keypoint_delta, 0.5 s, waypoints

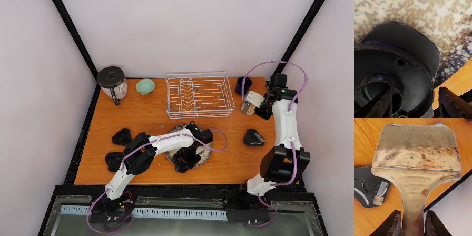R 377 747 516, 10 91 40, 53 -39 75, 18. L 30 931 319, -10 97 -21, 71 -8 -70, 41. Camera 967, -2 84 54, 100 2 0

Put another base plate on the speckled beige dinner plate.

R500500500510493514490507486 L488455489514504521523504517
